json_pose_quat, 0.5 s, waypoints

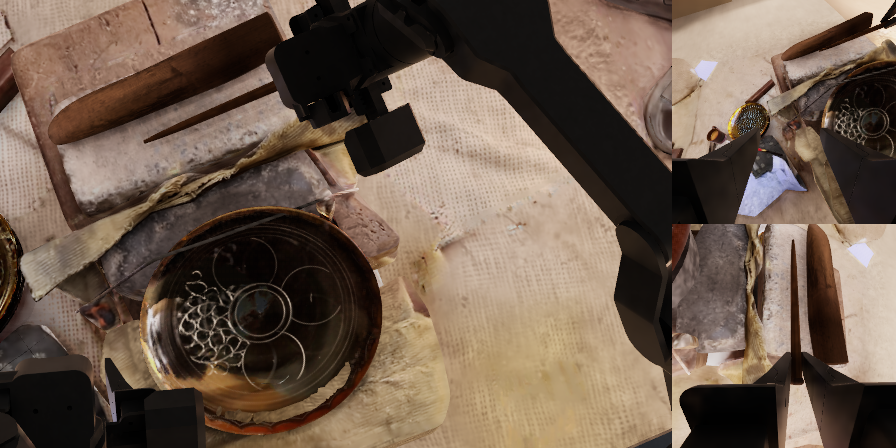R 451 -19 375, 30 48 -83, 93 5 37, 7. L 277 231 419, 76 -11 -65, -27 -95 -15, 56. Camera 93 97 1193, 27 -11 -96, -38 -92 0
{"right": {"position": [0.451, -0.019, 0.375], "rotation": [0.043, -0.624, -0.724, -0.291], "gripper": 0.007}, "left": {"position": [0.277, 0.231, 0.419], "rotation": [0.013, -0.894, 0.157, -0.421], "gripper": 0.056}}

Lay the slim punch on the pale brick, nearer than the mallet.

{"right": {"position": [0.454, -0.010, 0.367], "rotation": [0.043, -0.622, -0.726, -0.289], "gripper": 0.000}, "left": {"position": [0.278, 0.232, 0.419], "rotation": [0.013, -0.893, 0.157, -0.421]}}
